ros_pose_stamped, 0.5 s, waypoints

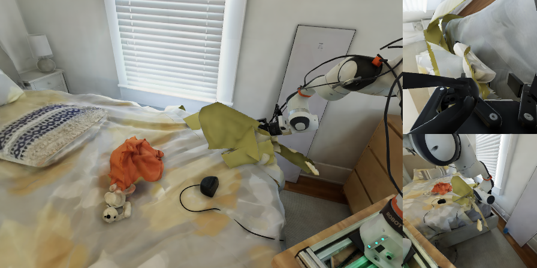R 745 -61 38, 64 63 -44, -42 -20 -89, 75. Camera -68 646 712, 75 -35 -56, -40 -91 4
pose: {position: {x: 0.7447, y: -0.0610, z: 0.0384}, orientation: {x: -0.757, y: 0.384, z: -0.165, w: 0.502}}
gripper: {position: 0.0754}

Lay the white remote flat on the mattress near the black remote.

pose: {position: {x: 0.7573, y: -0.0432, z: 0.0379}, orientation: {x: -0.755, y: 0.371, z: -0.184, w: 0.508}}
gripper: {position: 0.0755}
